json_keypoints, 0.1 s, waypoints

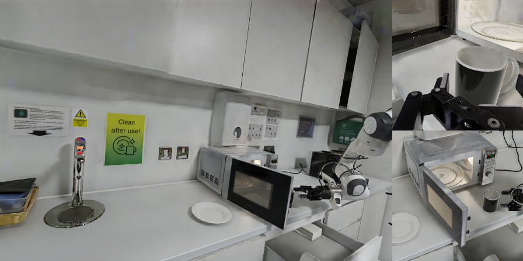R 478 -85 85, 64 75 -20, 76 -64 3, 88. Camera -116 964 474, 86 -51 -9, -50 -86 11
{"arm": {"points": [401.5, -174.1, 108.3, 436.7, -49.8, 83.3, 519.1, -119.4, 86.2]}}

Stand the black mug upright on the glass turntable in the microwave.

{"arm": {"points": [390.7, -168.0, 73.5, 434.5, -45.1, 57.7, 511.8, -119.6, 57.4]}}
